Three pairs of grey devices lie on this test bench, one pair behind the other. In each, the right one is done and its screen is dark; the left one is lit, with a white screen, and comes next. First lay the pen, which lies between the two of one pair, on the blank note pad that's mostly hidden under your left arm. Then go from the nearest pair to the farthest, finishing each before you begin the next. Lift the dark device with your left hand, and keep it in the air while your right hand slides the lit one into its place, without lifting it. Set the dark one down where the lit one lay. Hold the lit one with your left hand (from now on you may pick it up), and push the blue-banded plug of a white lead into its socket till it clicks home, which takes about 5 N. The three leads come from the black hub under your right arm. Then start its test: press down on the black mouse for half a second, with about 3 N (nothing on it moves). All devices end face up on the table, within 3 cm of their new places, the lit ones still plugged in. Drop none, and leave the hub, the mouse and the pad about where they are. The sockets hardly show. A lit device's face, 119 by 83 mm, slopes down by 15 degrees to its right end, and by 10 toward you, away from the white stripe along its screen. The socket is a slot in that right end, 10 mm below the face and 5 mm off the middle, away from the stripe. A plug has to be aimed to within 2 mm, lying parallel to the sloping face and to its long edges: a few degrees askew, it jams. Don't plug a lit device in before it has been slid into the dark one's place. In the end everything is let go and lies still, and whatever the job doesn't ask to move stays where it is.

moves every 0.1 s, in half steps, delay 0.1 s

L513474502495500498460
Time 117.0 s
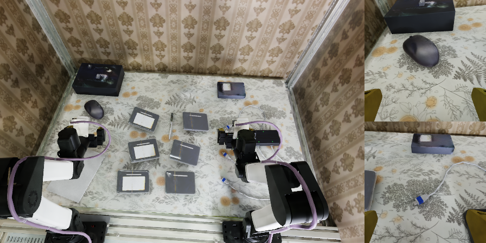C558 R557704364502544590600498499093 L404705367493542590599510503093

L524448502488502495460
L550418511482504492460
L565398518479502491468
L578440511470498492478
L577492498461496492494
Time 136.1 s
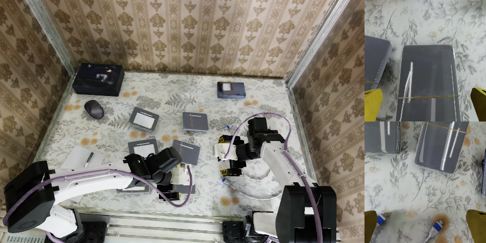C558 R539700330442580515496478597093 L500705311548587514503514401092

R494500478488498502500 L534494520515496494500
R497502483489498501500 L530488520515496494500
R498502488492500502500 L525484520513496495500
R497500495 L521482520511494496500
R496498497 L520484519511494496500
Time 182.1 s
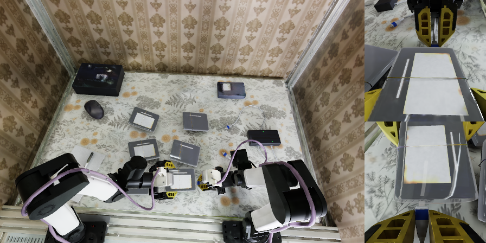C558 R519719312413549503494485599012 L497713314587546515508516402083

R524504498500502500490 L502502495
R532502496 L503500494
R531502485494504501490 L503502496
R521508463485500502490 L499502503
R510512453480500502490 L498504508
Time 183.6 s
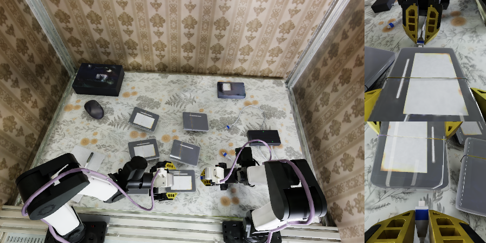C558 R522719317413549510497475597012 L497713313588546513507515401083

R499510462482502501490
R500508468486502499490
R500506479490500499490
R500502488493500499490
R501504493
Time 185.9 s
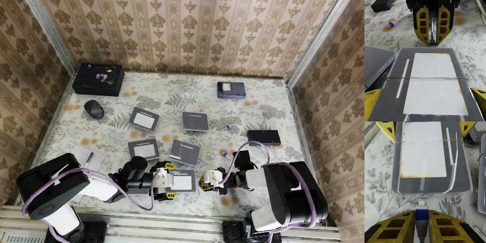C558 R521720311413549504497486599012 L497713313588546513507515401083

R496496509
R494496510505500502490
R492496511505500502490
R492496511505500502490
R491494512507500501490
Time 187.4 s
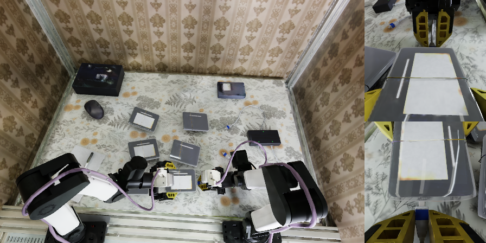C558 R519720313414551505496484599012 L498713313588546514507516402083

R499494498 L501502497
L498504497
L497506495
L498506497
R508502498 L498506497
R514506497 L496506497
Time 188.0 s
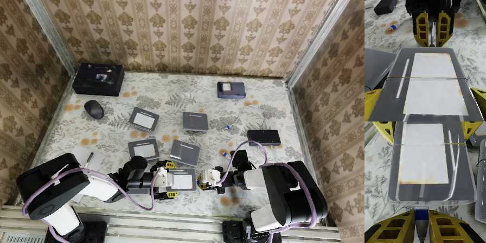C558 R519719312413549505496483598012 L498712314588545514507517402083

R525506500 L496506497
R530506499497502499490 L497506495
R529504498 L497506495
R522510490497500495490
R518512487494500494490
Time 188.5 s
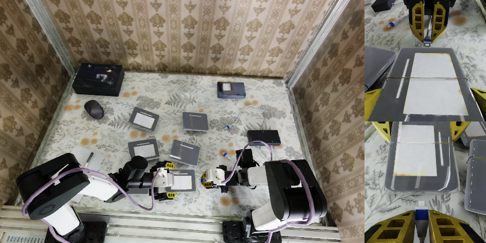C558 R523718314412546507497480598012 L497713313588546513507515401083

R515512489493502492490
R507512492493502492490
R498512492493502492490
R493514492493502492490
R494514494493502492490
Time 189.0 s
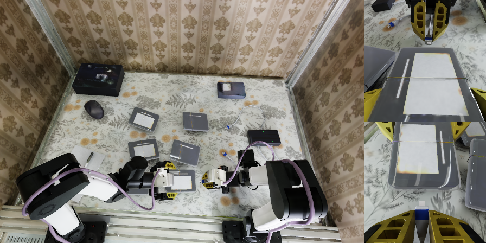C558 R523718313411546507497480598012 L497713313588546513507515401083

R496514493495502491490
R499514494495504491490
R501516493495504491490
R503516494495504491490
R505514497497504490490
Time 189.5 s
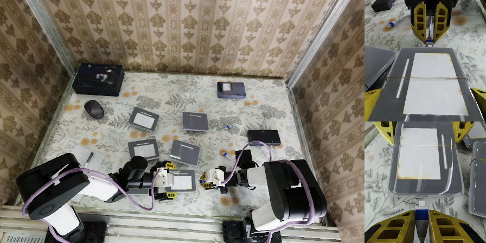C558 R522718313411545506497481598012 L497713313588546513507515401083

R506514494497504490490
R506514494497504490490
R507514496497502490490
R505512502500502491490
R505510502501502493490
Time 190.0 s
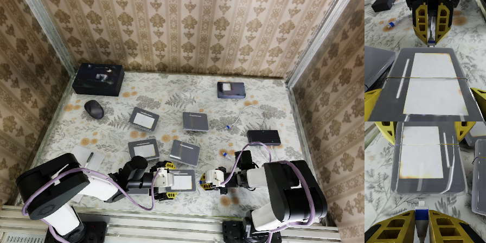C558 R522719312412547506497483598012 L497713313588546513507515401083

R503506501
hold
hold
hold
hold
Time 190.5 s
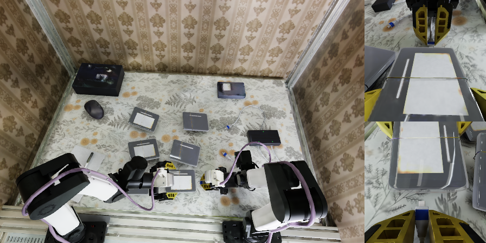C558 R522720313413549507498483598012 L497713313588546513507515401083

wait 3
R498498501
R497498502503498501490
R497498502
R497498502
R497498502
R495496503
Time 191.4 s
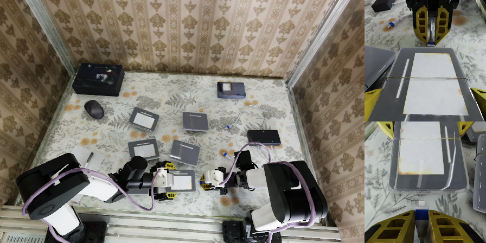C558 R522720313413549506497482598012 L497713313588546513507515401083

R495496503499500503490
R495498503
R497498502
R496498500
R495500498
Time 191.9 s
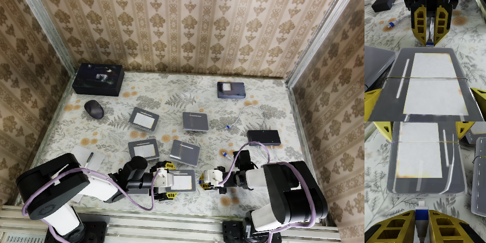C558 R521719313413549507497482598012 L497713313588546513507515401083

R495500498
R496498500498498501490
R495498503
R495498503
R492496502
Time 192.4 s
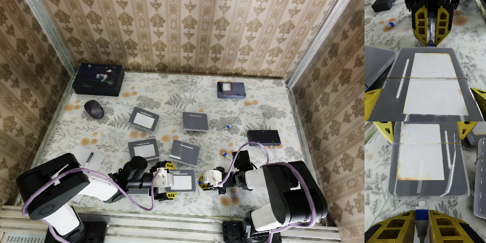C558 R520719313413549506497482598012 L497713313588546513507516401083

R492496502
R494496501
hold
hold
hold
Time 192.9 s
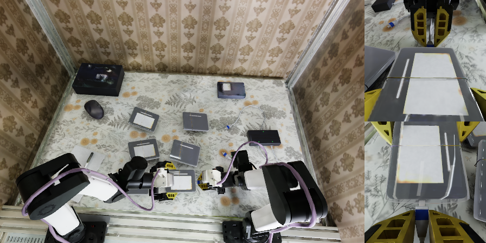C558 R519719313413549506496482598012 L497713313588546513507516401083

R496494500 L501498502
R490492499499498498490 L505494502501502497490
R482478496501494506490 L512486500503504494490
R475466493504490516490 L519478501504506491490
R468450488504482528490 L527468499507508487490
R461434483505476538490 L535458497509510483490
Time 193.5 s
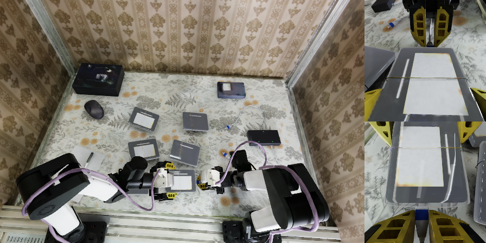C558 R518718312413549505495482598012 L498713313588546513507516401083

R464440486506478536490 L534460499509510483490
R465440487506478536490 L534460499509510483490
R465440487506480536490 L534460499509510483490
R465440487506480536490 L534460499509510483490
R465440487506478536490 L534460499509510483490
R465440487506478536490 L534460499509510483490
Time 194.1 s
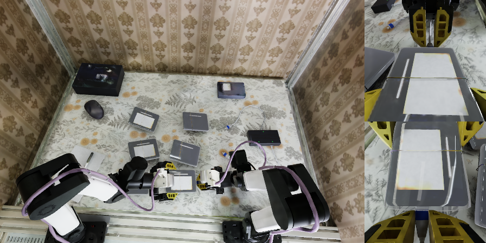C558 R518718312413549505495482598012 L498713313588546513507515401083

R472452491506484527490 L526468501507508487490
R476464495505488520490 L520476503506506490490
R480472497504490516490 L515482503505504493490
R480472497504490516490 L515482503505504493490
R483478498504492511490 L513486502503504494490
R486484499502494508490 L509488504504502495490
R489488501503496505490 L506492503503502496490
R492492502502498503490 L505494504501502497490
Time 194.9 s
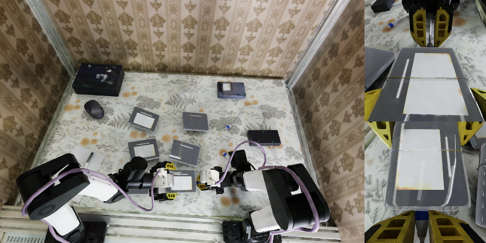C558 R518718312413550505496483598012 L497713313588546513507515401083

R497498504502500499490 L500498504502500499490
R498502505501502497490 L498500505
R498500505 L498500505
R498500505 L498500505
R498500505 L500500504
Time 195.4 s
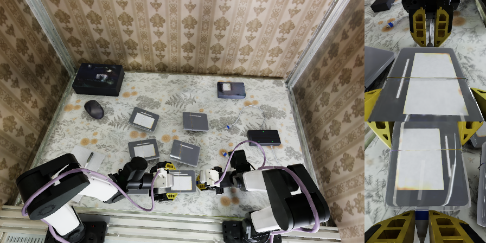C558 R518719312414550504496484599012 L497713312588546513507515401083

R498500505 L500500504
R498500505 L500500504
R500500504 L500500504
R500500504
R500500504
R500500504
R500500504
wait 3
R500500504504500500519 L501500502500500500514
R500500504504500500519 L501500502500500500510
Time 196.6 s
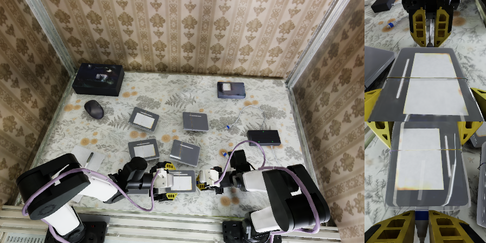C558 R518719312414551505496484599013 L497713312588546513507515401084

R499500503503500501516 L501500502500500500509
L499508498
R502502495 L496514497495500507500
R503502494 L496512497495500507500
R503502494 L496512497495500507500
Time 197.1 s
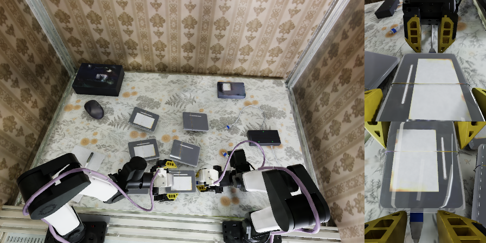C558 R517718313414550506496481598030 L498711313589543514507517402092

R503504494 L495512498495500507500
R505494493 L489494497496500505500
R508484493 L485472497
R513464495498498497500 L478438501499498503500
R520450498 L472412504499498503500
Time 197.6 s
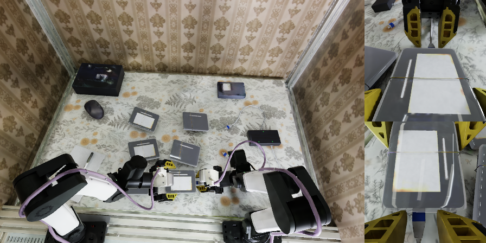C558 R518717312414551506496482598030 L496710313588546513507515401092

R525446504500496491500 L460416518497494511500
R531452503497494486500 L448438529492488518500
R529464495494492485500 L444474522487488526500
R534476499493492483500 L435504523483488530500
R538484506492490482500 L430514530482486533500
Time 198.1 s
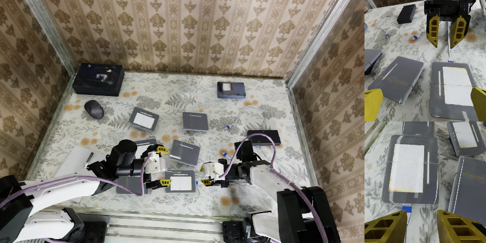C558 R522707316417555506493479597030 L489694321584550521514517402092

R539484517494490481500 L424508540485484534500
R540490521494490481540 L425502542488484532500
R540494519494490481540 L423504543490484531500
R541496520494490481540 L422508544490484531500
R532498512494492485524 L441512529491488525500
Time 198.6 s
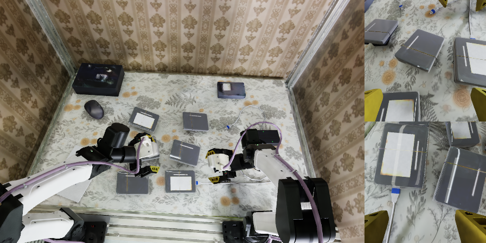C558 R529704323423563505488478597079 L476692333572564527524513404092

R531498515494492485514 L441518531490488526500
R534498515493492483500 L435524536489486529500
R538494527493492483500 L424522552488482532500
R532496516493494488500 L440516536492486527500
R533496514492492486500 L440518532492486527500
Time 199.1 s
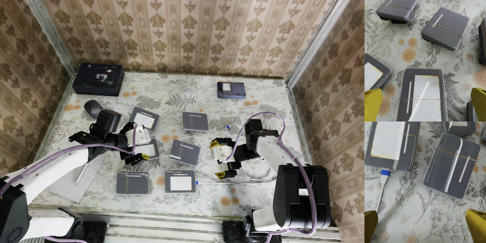C558 R534702330428569504483477596092 L465692344561573531531513406092

R534496515491492484500 L436518534491484528500
R540494526493492483500 L423518550488480532500
R532496516492494486500 L436516538490484526500
R533498509490494487500 L435516532491486528500
R532498507488494486500 L432518529489484529500
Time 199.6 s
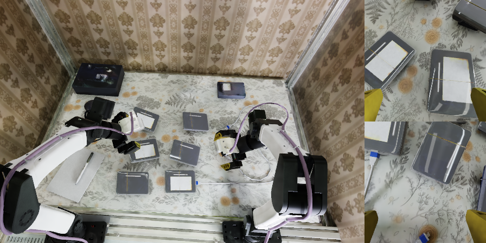C558 R539701336434575503478477595092 L455693353548581533538515409092

R535496517489494485500 L422516544488480532500
R528498509489494488500 L435516532490484526500
R523500501490494490500 L433516528488484527460
R522502494489496492500 L429516529487484530460
R521500497489496492500 L418514542486480533460
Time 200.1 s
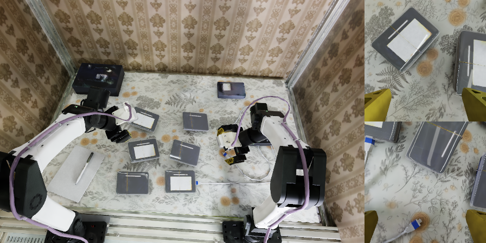C558 R543700341438579502475478594092 L444693363534587535545517412053

R519500496490498494500 L432516527488484527460
R514502492488498495500 L432518522486484528460
R511502487489498497500 L429518524484484529476
R509502488489498497500 L419514539486480533494
R510502490490498499500 L431516525486484528500
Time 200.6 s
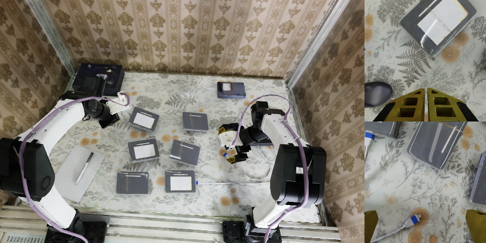C558 R544700342440580501474479594092 L433693374519592535551521417000

R510502490490498499500 L431518520485484527500
R508502491490498499500 L428520522485484527500
R504500491493500499500 L418518537486482528500
R501500493 L429520521486486524500
R500500496 L431524520486490519500
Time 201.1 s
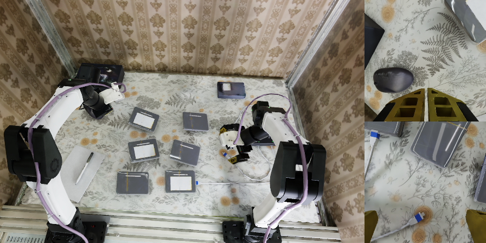C558 R545700341440580497473483595092 L421694384506594534557525422000

L431526520486494517500
L423530534488494516500
L437528519487496514500
L441534517488498511500
L443538521489500509500
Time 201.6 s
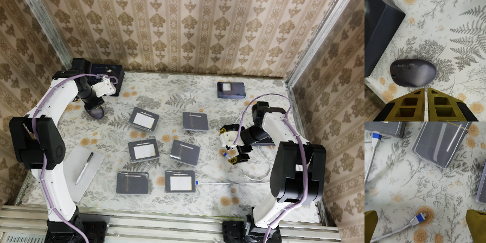C558 R545700340440580497473483595092 L410697392501594533558526423000

L435544532489500509500
L439560525488500507500
L452568513488500507500
L470566503489502504500
L482550505493502504500
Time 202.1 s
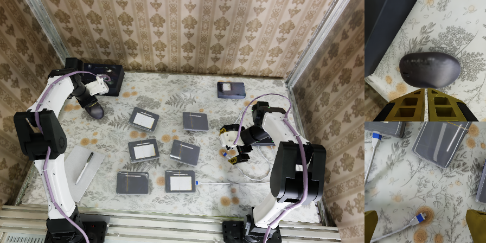C558 R545700340440580497473483595092 L400704398498595530558525423000

L488542507
L491536508
L493538504
L494546497
L494552490494500501500
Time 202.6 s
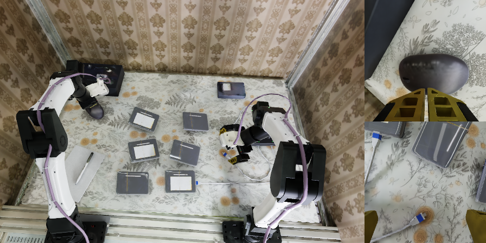C558 R545700340440580497473483595092 L399708400498595531557527422000

L497554486492500502500
L499552487492498502500
L500548488492498502500
L500544488494498501500
L499540487492498502500
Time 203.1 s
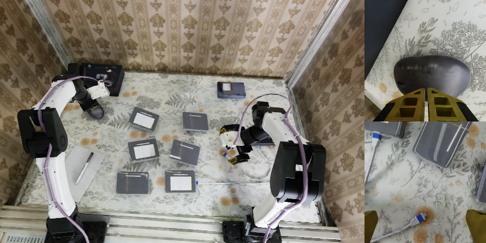C558 R545700340440580497473484595092 L399712400498595531557527422000

L501536486492498502500
L500530488494498501500
L500530488494498501500
L499532487492498502500
L500526488492498502500
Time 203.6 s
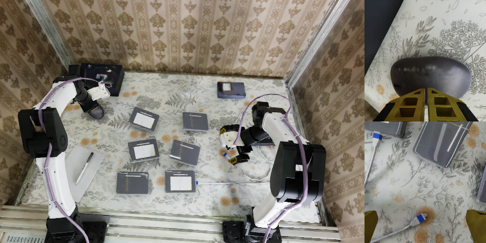C558 R545700340440580497473484595092 L399714399498595530557526422000

L501518493
L498518492
L498516492
L498516492
L499516494
L498516492
L498516492
L496516493
L498516492
L496516493
L498516492
L496494493
L498470492
L503434489496502500500
L510398490499506498500
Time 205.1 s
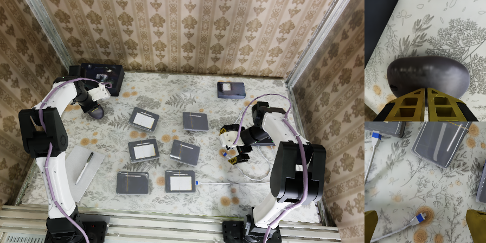C558 R545700340440580497473483595092 L399714399498596528557524422000

L532370480502516495500
L554354470505524493500
L580374455506530490540
L597382448509534488540
L601388450514534485540
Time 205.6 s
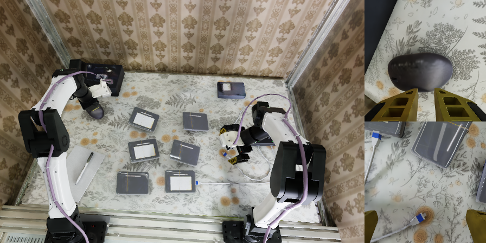C558 R545700340440580497473483595092 L406705395501597524550521416038

L600406449514532483540
L597422452514530483540
L598430454515530482527
L577426473518524483511
L577420482522524483500
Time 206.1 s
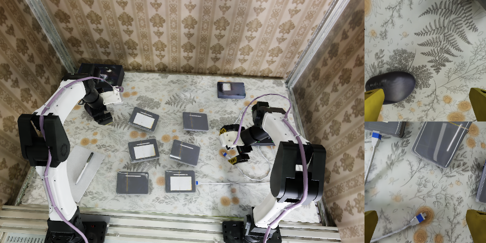C558 R545700340440580497473483595092 L422704383509598518538514409091

L582418483524526482500
L594422472521528481500
L581420480522524483500
L581420482523524480500
L581422477523524480500
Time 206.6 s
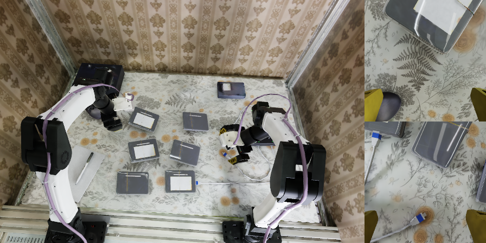C558 R545700340440580497473483595092 L435703377515597518528514405091

L593424470522528478500
L580424478521524481500
L584424478520524479500
L583424476520524478500
L593426469520526478500
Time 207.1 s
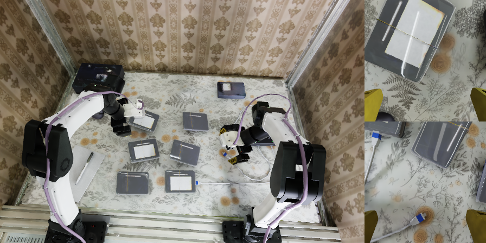C558 R545700340440580497473483595092 L447703371520596517518514403091

L579424476520522478500
L582424475519522476500
L584424474519522476500
L593426466518524474500
L581426473517520477500
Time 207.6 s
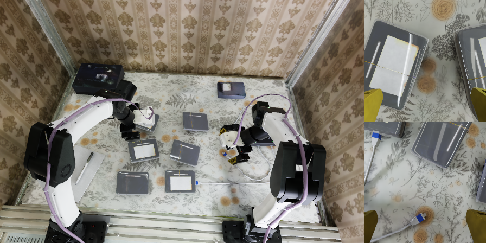C558 R545700340440580497473483595092 L458704366525596516507514401091

L583424472516520475500
L585424471517520472500
L594426463515522473500
L579424469515518473500
L583422472514518472500
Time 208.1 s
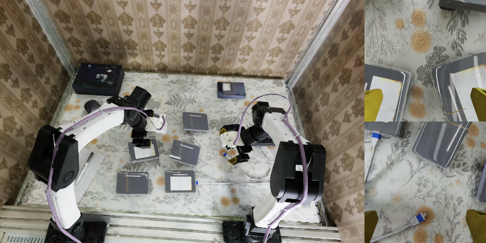C558 R545700340440580497473483595092 L472704359530594513495515401091

L584426469512518473500
L594426463512520473500
L583428467512518473500
L585432468509518472500
L585436468509518472500
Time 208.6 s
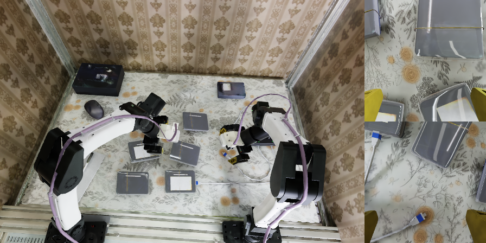C558 R545700340440580497473483595092 L485703352536593511485518403091

L592440464508520473500
L580442471507518475500
L573456475505514476500
L566464486505510476500
L564468487505508476500
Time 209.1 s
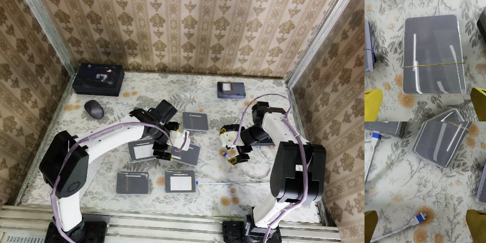C558 R545700340440580497473483595092 L496704346541591509477520405091

L561470486504508479500
L555470483503508480500
L543468487504506482500
L536466491504506482500
L533466493504504482500
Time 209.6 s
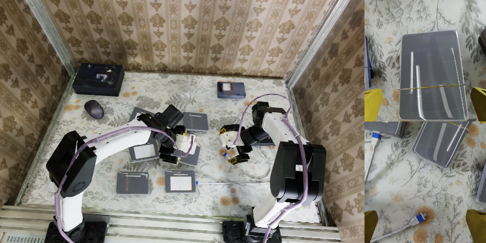C558 R545700340440580497473483595092 L502706344543590509475521406091

L533470493502504483500
L535474492502504483500
L534474490503504485500
L532470491503504485500
L528462496503504485500
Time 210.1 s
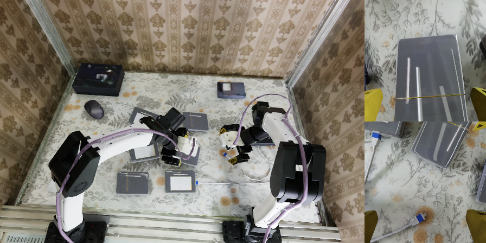C558 R545700340440580497473483595092 L504709342544590508475521406091

L524458498503504485500
L522458499503504485500
L522458499503504485500
L522458499503504485500
L520458498501504486500
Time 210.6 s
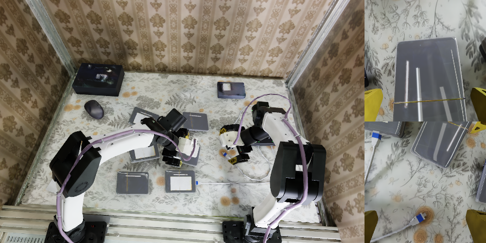C558 R545700340440580497473483595092 L504709342545589508475522406091

L518460499502502487500
L514462501503502489500
L511464503505502493500
L509466504505500493500
L507472505506500494500
